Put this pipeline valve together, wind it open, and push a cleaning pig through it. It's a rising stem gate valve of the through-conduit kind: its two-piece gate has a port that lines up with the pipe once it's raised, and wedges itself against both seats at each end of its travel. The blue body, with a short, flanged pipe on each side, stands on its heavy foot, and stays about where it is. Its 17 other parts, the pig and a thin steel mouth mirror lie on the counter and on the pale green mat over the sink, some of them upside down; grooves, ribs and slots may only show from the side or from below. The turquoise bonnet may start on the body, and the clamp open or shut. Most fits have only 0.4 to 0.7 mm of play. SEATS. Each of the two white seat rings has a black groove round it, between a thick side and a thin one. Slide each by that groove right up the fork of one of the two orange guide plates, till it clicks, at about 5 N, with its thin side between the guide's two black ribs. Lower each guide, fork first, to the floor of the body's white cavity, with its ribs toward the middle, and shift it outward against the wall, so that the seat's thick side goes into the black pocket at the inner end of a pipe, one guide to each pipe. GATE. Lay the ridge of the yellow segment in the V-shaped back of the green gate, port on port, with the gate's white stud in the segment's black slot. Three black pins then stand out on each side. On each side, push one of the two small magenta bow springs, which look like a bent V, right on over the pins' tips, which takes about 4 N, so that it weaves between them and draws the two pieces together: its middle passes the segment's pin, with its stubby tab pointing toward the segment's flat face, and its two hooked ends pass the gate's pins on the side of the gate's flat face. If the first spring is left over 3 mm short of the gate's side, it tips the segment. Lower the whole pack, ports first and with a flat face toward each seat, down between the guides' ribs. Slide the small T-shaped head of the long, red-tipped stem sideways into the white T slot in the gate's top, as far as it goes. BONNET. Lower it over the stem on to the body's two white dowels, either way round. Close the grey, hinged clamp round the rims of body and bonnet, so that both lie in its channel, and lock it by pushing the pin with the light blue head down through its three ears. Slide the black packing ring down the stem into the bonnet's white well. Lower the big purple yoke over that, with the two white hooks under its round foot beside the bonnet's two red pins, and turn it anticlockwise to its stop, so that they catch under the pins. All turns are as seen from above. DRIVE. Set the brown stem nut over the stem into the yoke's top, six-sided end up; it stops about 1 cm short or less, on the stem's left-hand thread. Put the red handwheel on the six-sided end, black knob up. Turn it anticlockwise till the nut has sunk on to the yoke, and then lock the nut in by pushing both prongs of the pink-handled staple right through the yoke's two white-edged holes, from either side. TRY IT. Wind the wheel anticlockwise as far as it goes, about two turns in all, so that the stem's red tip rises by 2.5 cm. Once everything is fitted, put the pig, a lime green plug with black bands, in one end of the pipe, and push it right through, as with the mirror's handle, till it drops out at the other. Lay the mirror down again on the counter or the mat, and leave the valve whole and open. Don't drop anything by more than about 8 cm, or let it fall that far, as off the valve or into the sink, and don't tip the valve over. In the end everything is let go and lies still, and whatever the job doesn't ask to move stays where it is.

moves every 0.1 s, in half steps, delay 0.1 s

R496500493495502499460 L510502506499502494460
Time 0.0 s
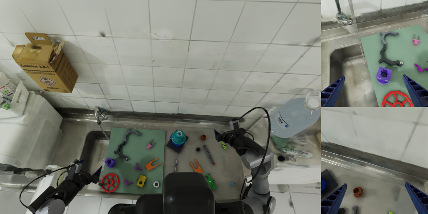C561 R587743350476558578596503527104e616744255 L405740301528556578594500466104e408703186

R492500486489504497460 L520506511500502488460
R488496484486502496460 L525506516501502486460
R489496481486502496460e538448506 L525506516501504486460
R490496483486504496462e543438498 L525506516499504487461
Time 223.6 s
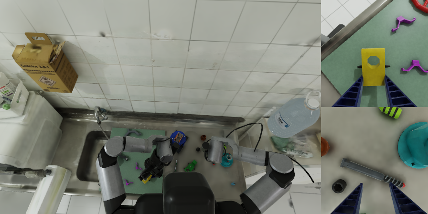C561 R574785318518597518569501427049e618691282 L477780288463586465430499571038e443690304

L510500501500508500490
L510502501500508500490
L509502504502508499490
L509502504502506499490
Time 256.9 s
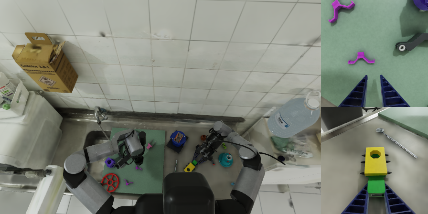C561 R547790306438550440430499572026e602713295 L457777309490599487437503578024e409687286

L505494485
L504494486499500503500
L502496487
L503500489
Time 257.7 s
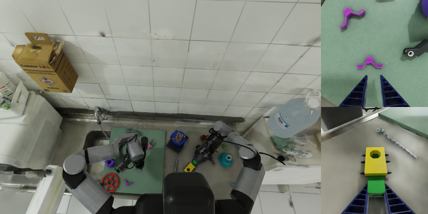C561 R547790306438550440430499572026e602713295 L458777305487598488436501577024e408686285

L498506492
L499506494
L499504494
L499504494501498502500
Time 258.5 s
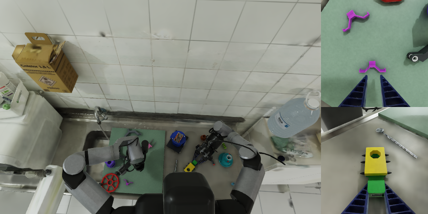C561 R547790306438550440430499572026e602713295 L458779302487598488435500576024e408687285

L498504492
L499504494
L500502496
hold
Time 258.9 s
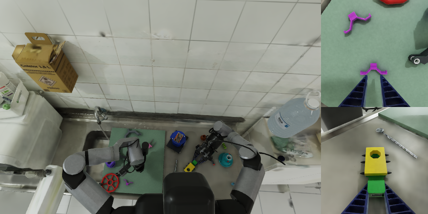C561 R547790306438550440430499572026e602713295 L457779301486598489435499576024e408687285

hold
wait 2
L497508499
L497514499
L498516497
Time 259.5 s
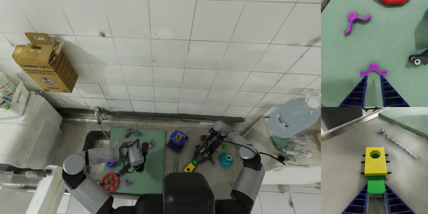C561 R547790306438550440430499572026e602713295 L457781301486598489435499576024e408687285

L501514497
L501512497
L501512497
L499510498
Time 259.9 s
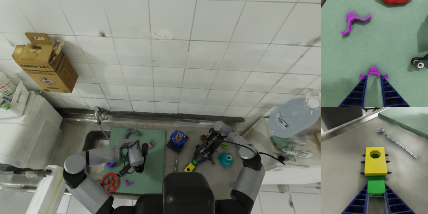C561 R547790306438550440430499572026e602713295 L457783301486598489435499576024e408688285

L499510498
L499508498
L501508497
L502508499
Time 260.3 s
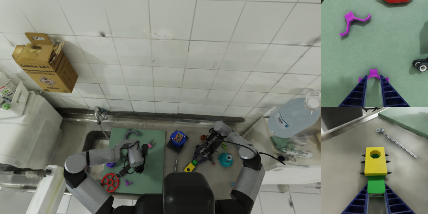C561 R547790306438550440430499572026e602713295 L456785301486598489434499576024e408689285

L501508497
L499508498
L500508500
L500508500
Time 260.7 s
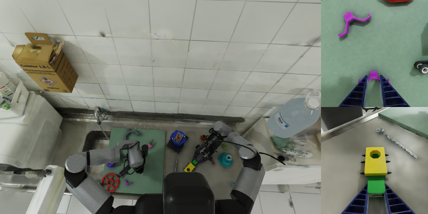C561 R547790306438550440430499572026e602713295 L456786300486598489435499576024e408690285

L500508500
L499508498
L500508500
L500506500
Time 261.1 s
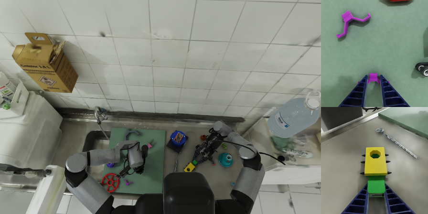C561 R547790306438550440430499572026e602713295 L456788300486598489435499576024e408691286

hold
hold
L502502499500502500476
L502502499500502500476
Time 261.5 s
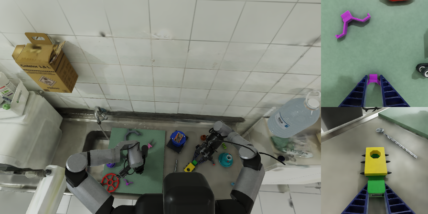C561 R547790306438550440430499572026e602713295 L456788300486598489435499576013e408691286

L502500499500500500487
L502500499500500500487
L502500499500500500487
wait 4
R499488503 L500488500
R499478503 L501476502
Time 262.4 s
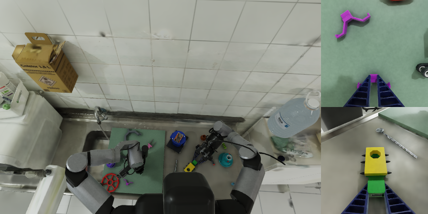C561 R548790306438550440430500572026e602712295 L456788300486598488435500576013e408691286

R498480501 L501478506
R497478499503496501490 L504482507
R500472500 L506480503499498498490
R501468502503496501490 L507476505498496497490
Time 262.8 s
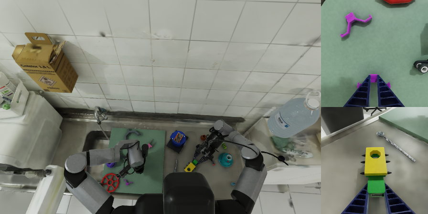C561 R548786306439551440429499571026e604710295 L457784300487598488434501575013e408689285

R500476500 L504480507
R505478497504492502490 L511488507495494496490
R511476496508488502490 L520492507491492492490
R514472497510486501490 L523494508491490492490
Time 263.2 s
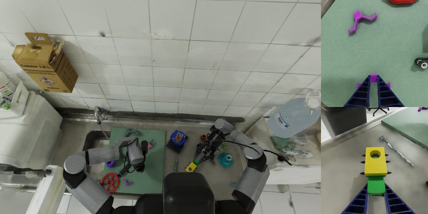C561 R549781306441553438426496567026e605706295 L460781300491598483431506572013e408688286

R514472497510486501490 L522496506491490492490
R511478496507488500490 L519496505492492493490
R513480495507488500490 L522494506492490493490
R518480495508486502490 L527494503489488493490
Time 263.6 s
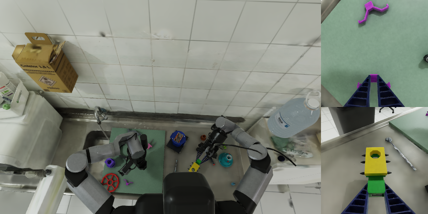C561 R552777305447556437420493560026e607701294 L464780301497597475427515567013e410690287

R520480495510484501490 L528494505489488493490
R519482494510484501490 L527494503489490493490
R518484495510484501490 L529494502489490493490e505520509
R519486494509486499490 L529494502489488493490e505522509
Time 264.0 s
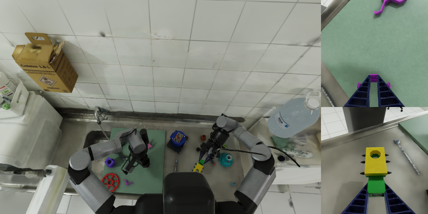C561 R557774303454561435414488550026e608698293 L470779301505594467423525559013e412692289

R518486495509486499490 L531494501489488493490
R518488495510484501490 L529494502489488493490
R511490496507488500490 L519494501493492495490
R511490496506490499490 L517496502494492497490
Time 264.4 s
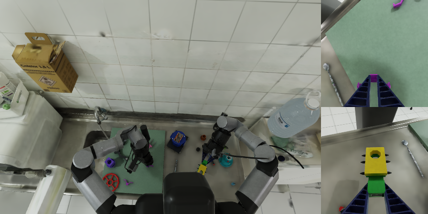C561 R561772302460565435410486541026e610695291 L475778301512591461420533551013e413695291

R513490495507488500490 L525494499492490493490
R514488497507486500490 L530494499490490494490
R514488497509486499490 L530494499490488494490
R510490497507488500490 L523494500493492495490
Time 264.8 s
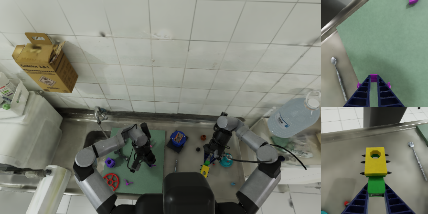C561 R564770302466569435407485532026e611692290 L481777300519587455418539542013e415697293

R503494498504494500490 L522494501493492495490
L528492500490490494490
L530494499490488494490
L530494499490488494490
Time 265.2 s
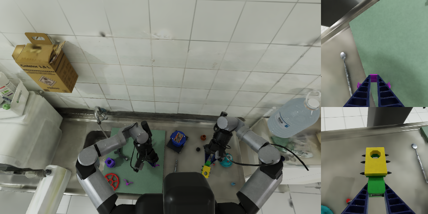C561 R564770301468570436406484530026e611691290 L486776300525583451417545534013e417699294

L525494499490492494490
L525494499490492494490
L527494498490490494490
L530494499490488494490
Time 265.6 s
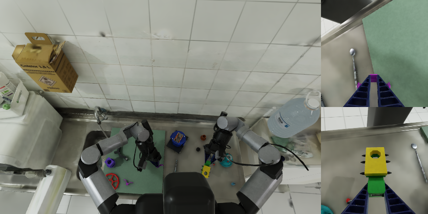C561 R564770301468570436406484530026e611691290 L492775299532578446417550524013e419701295

L530492499490488494490
L525494499491490496490
L525494499491492496490
L530492499491490496490
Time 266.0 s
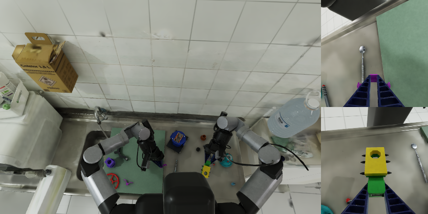C561 R564769301468570436406484529026e611691290 L497774298538573443417554515013e420704296

L530492499490490494490e505522501
L529492497490490494490e505524501
L525494499491490496490
L527494498491490496490
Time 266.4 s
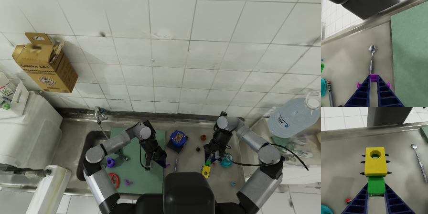C561 R564769301468570436406484529026e611691290 L503772298544568441418558505013e422707297

L530494499488490495490
L530492499488490495490
L528492500490488494490
L525494499491490496490
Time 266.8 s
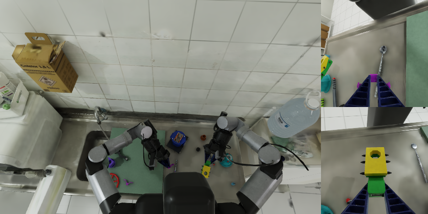C561 R564769301468570436406484529026e611691290 L509771297551561440420560493013e424710297

L524494498489492497490
L527492498488490495490
L528494500488488495490
L530494499488490495490
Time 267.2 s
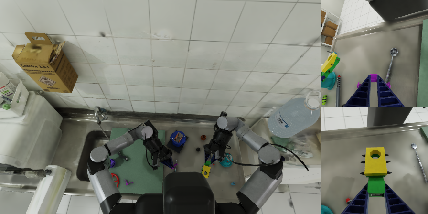C561 R564769301468570436406484529026e611691290 L514770297557555439423561483013e425712298

L525494499491492496490
L523494500491490496490
L525492499489490497490
L529492497488490495490
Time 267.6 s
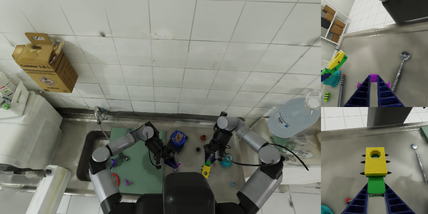C561 R564769301468570436406484529026e611691290 L520769296562548438426561473013e426715298

L530492499488488495490
L521496500491492496490
L521494500491492496490
L526494501486490496490
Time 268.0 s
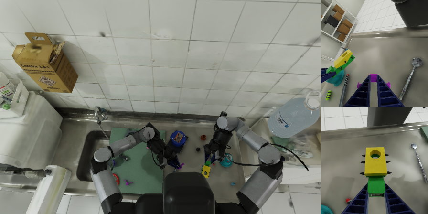C561 R564769301468570436406484529026e611691290 L525768296568542440430561463013e427718297

L530494499486488496490
L530494499486488496490
L515494498492494498490
L518496499492492498490
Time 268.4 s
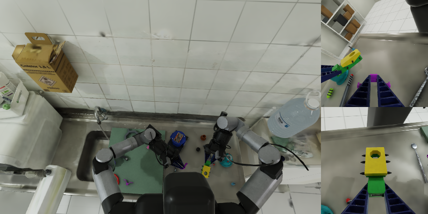C561 R564769301468570436406484529026e611691290 L530767295573535441434558453013e428721297

L524494502486488496490
L529494497484488496490
L525496499486490496490
L525494499486490496490
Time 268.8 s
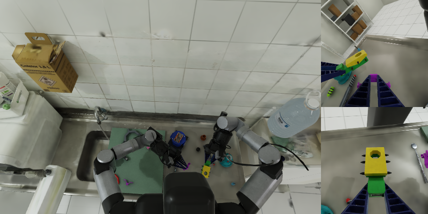C561 R564769301468570436406484529026e611691290 L535766295578528444439555442013e429724296

L530494499484488496490
L530496499484486496490
L522498499488490495490
L520496498488492495490e503502501
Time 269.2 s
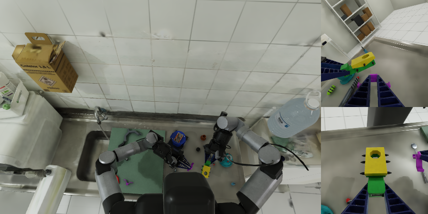C561 R564769301468570436406484530026e611691290 L541766295583520448446549432013e430728295

L521496500486490496490e503502501
L518502499488490500490
L519498496487492498490
L513498495490494499490
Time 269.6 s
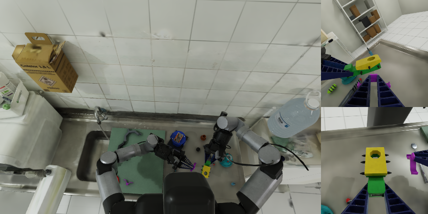C561 R564769301468570436406484530026e611691290 L545765295587513453452544424013e430729294

L511500498490494499490
L511500498489494497490
L513500499489492497490
L513500502492492498490
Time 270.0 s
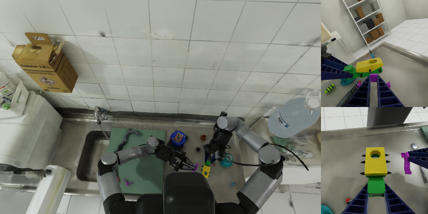C561 R564769301468570436406484529026e611691290 L547766294589509456456538419013e431732293

L511498498492494498490
L511498498492496498490
L509498499495496499490
L505498501
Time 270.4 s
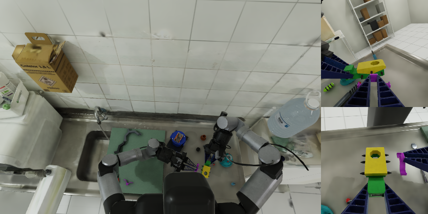C561 R564769301468570436406484529026e611691290 L549766294591506459460535415013e431734292

L504496500495498499490
L505498501494496497490
L507500500495496499490
L507500500495494499490
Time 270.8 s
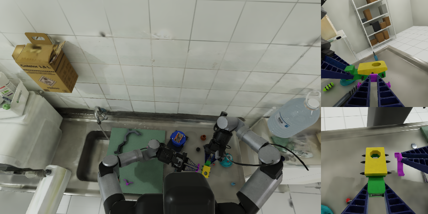C561 R564769301468570436406484529026e611691290 L550766294592504461462532413013e431736291

L506498499493496500490
L506500499492496498490
L507500500495496499490
L507502500495496499490
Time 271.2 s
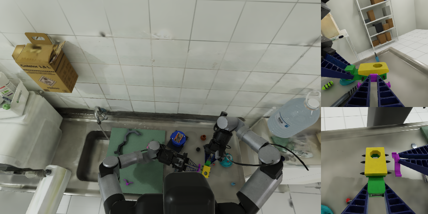C561 R564769301468570436406484529026e611691290 L552767294593501464465528411013e431738290

L507498500495496499490
L507500500495496499490
L503498501
hold
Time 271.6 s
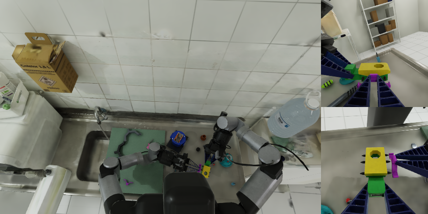C561 R564769301468570436406484529026e611691290 L553767294594500466467525409013e432739289

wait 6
L500498500
L502498499499500498490
L503500498
L506502499
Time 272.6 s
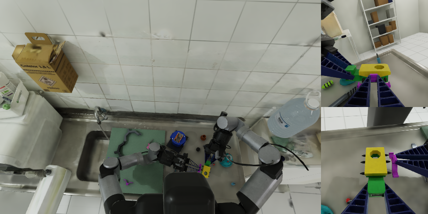C561 R564769301468570436406484529026e611691290 L553766294594499466468525409013e432739289

L503500498
L502500499
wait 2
L503500498
L507498496
L507498496
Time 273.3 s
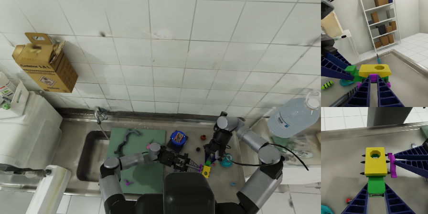C561 R564769301468570436406484529026e611691290 L554766294594498466468525409013e432740289

L506498494
L509500495
L509500495
L509500495
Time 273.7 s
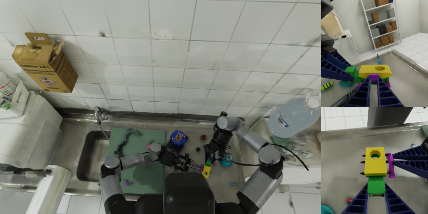C561 R565769301468570436406484529026e611691290 L555766293594498466468525409013e433740289

L509500495
L507500496
L503500498
hold
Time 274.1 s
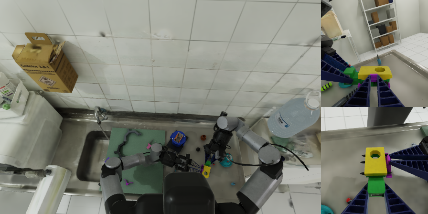C561 R564769301468570436406484529026e611691290 L556767293594499466468525409013e434740289

hold
hold
hold
hold
L499500498
L497500499
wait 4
L497500499500500500514
L499500498501500502506
L500502500
L499502503
L499502503
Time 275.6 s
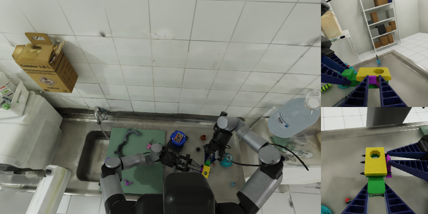C561 R564769302468570436406484530026e611691290 L556766293594499466467525409019e434740289

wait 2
L495500503
L491500505
L490500506
L491500505
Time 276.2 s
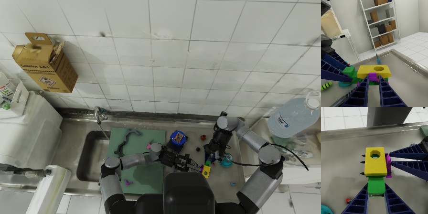C561 R564769301468570436406484530026e611691290 L555767293594499466467525409019e433740289

L494498506
L493498504
L493498504e496508493
L493498504e496508493
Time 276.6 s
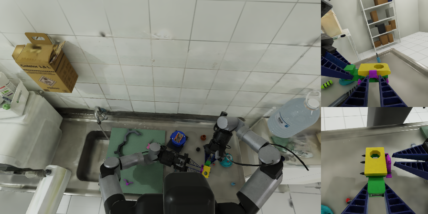C561 R564769301468570436406484530026e611691290 L553767294594500466467525409019e432739289

L493498504
L493498504
L493500504
L493500504
